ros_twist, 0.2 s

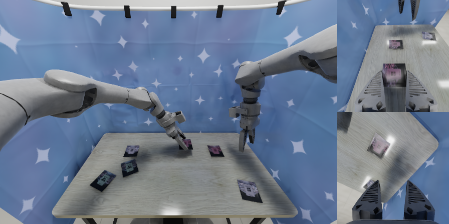R 357 -396 114, -20 -14 -97, 56 -83 0, 97. L 433 -80 62, 1 -56 -83, -100 -1 -1, 84. Base. Camera -120 23 597, 87 -1 -50, -1 -100 0

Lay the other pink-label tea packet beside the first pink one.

right_twist: {linear: {x: 0.000, y: 0.000, z: 0.000}, angular: {x: 0.00, y: 0.00, z: 0.00}}
right_gripper: {position: 0.098}
left_twist: {linear: {x: -0.007, y: -0.269, z: -0.021}, angular: {x: -0.03, y: -0.03, z: -0.06}}
left_gripper: {position: 0.082}
cmd_vel: {linear: {x: 0.000, y: 0.000}, angular: {z: 0.00}}
